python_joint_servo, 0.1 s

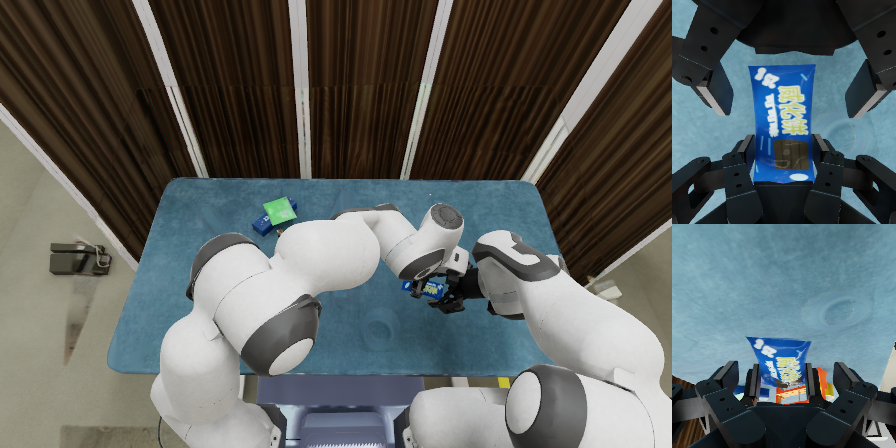R joints 0 -23 -22 -167 47 132 9, 336 -246 166, 21 63 -75, -94 34 2, 85. L joints -37 15 -16 -120 6 134 7, 355 -204 153, 0 0 -100, -95 31 1, 51. Camera -91 20 1133, 55 0 -84, 1 -100 1
right.servo_j([0.000, -0.403, -0.387, -2.906, 0.828, 2.312, 0.149])
right.gripper.move(0.085)
left.servo_j([-0.643, 0.266, -0.274, -2.097, 0.100, 2.345, 0.129])
left.gripper.move(0.051)

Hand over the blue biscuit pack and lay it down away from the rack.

right.servo_j([0.038, -0.345, -0.395, -2.892, 0.878, 2.343, 0.085])
